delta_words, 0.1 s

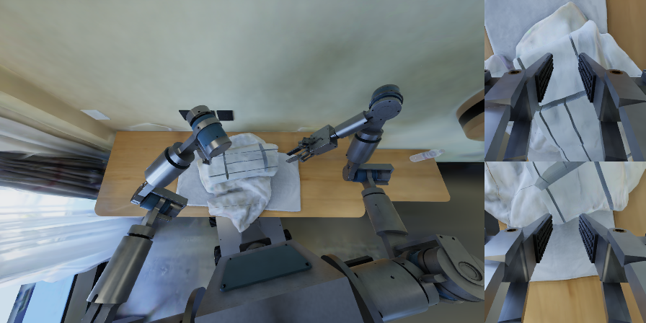R 227 634 215, -42 90 -7, 22 18 96, 32. L -150 630 209, -15 99 5, 21 -2 98, 31. Camera 874, 0 96 29, 100 0 0

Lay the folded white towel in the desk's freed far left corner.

R right 5 tipaway 0 open 1 L right 0 tipaway 0 close 1
